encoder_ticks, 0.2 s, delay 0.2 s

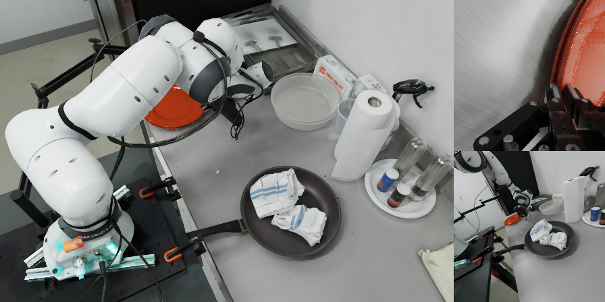R joints 16 69 15 -82 32 129 -47, 467 413 36, -48 48 -73, -52 52 68, 7. Camera 105 -470 1064, 27 52 -81, 89 -46 0
2231,2836,2216,1110,2413,3516,1513,7

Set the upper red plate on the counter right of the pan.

2205,2833,2232,1120,2425,3462,1504,0
